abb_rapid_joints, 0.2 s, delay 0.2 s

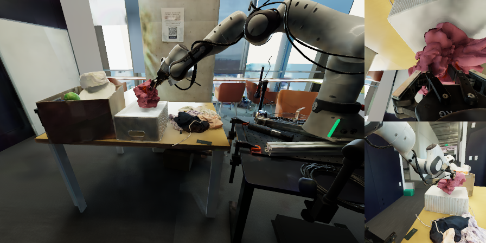R joints -14 63 2 -65 -4 173 -6, 903 -200 290, 68 -14 -72, 11 99 -9, 43. Camera 423 711 482, 26 -88 -40, -96 -28 0
MoveAbsJ [-14.5,62.9,2.4,-64.5,-4.4,172.8,-5.9], vmax, fine, tool0;
g_MoveTo 42.7;

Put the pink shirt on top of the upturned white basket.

MoveAbsJ [-13.7,68.1,1.1,-57.5,-3.8,170.8,-4.2], vmax, fine, tool0;
g_MoveTo 3.5;
